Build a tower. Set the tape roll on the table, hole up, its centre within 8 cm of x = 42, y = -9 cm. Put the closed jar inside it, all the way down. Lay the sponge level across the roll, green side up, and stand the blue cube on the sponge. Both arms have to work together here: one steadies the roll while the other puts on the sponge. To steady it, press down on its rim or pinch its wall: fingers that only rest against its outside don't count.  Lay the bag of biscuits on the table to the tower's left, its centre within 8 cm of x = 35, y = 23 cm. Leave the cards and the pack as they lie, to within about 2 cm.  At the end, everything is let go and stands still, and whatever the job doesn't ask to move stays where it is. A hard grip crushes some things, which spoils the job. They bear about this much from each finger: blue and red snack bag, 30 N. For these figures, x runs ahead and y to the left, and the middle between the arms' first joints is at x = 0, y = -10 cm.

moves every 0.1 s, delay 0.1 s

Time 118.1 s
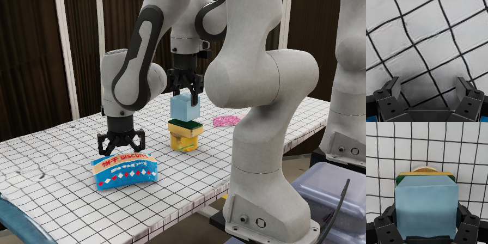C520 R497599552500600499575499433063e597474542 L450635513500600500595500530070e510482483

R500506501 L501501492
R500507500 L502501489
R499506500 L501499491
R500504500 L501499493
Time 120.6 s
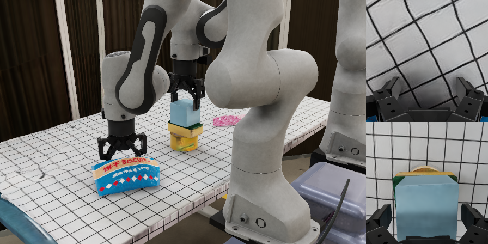C520 R497603551500600500574500433085e595474543 L452635507500600500595500530070e511480479

R502477502 L496483512499500500515
R505473503 L497474512499500500515
R510469506 L498459511500500500512
R513467509 L498452507
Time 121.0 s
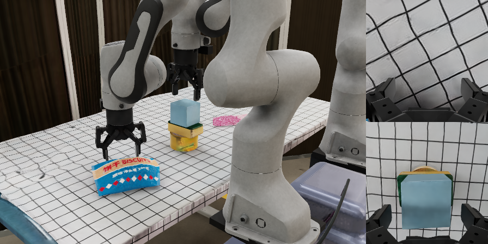C520 R498594552500600500574500433085e601472540 L450627512500600500596500530083e514477475

R513475508 L499459503
R510486506 L500472502
R507495504 L501485502
R505495504 L501487502
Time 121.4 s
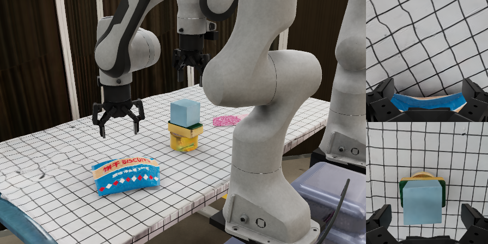C520 R502585555500600500574500433085e609470536 L449612514500600500596500530085e519472461

R505493503 L501487501
R503495502 L500492499
R503497503 L500494500
R503497503 L500494500
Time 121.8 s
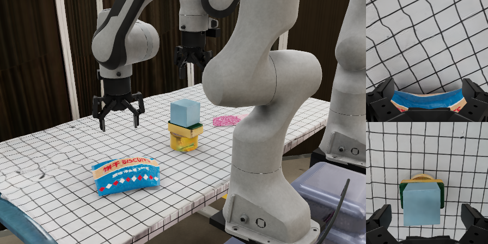C520 R504583556500600500574500433085e611470536 L449608515500600500596500530085e520471458

R504496503 L500491500
R504496502 L501492500
R504496502 L501493500
R504497502 L501494500
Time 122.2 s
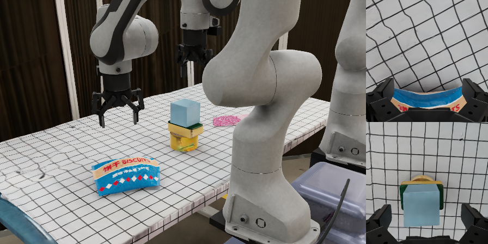C520 R505581557500600500574500433085e612470535 L449605515500600500596500530085e521471456

R503498502 L500496500
hold
hold
hold
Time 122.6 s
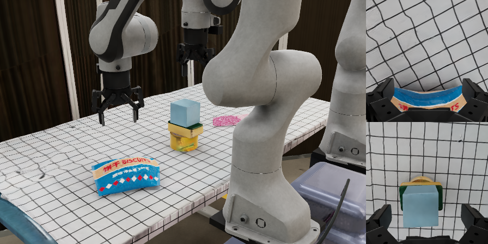C520 R506581557500600500574500433085e613470535 L449603516500600500596500530085e521471455

hold
hold
hold
hold
hold
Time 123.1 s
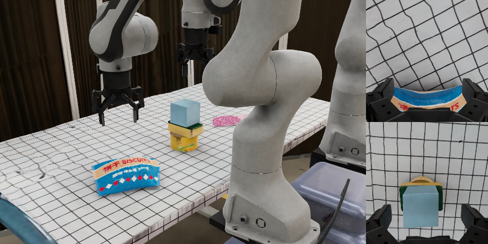C520 R506581557500600500574500433085e613470535 L449604515500600500596500530085e521471455

hold
hold
hold
hold
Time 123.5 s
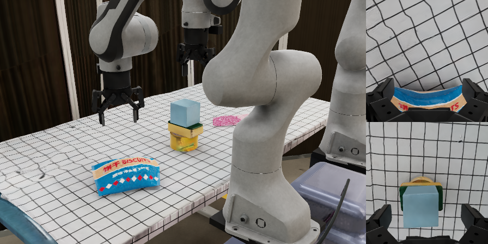C520 R506581557500600500574500433085e613470535 L449603515500600500595500530085e521471455

hold
hold
hold
hold
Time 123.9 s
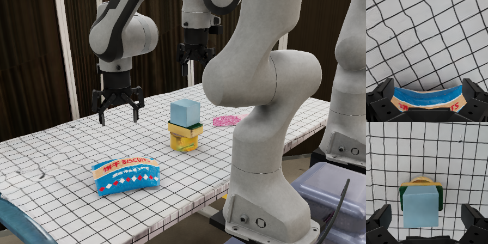C520 R506581557500600500574500433085e613470535 L449603515500600500595500530085e521471455

done
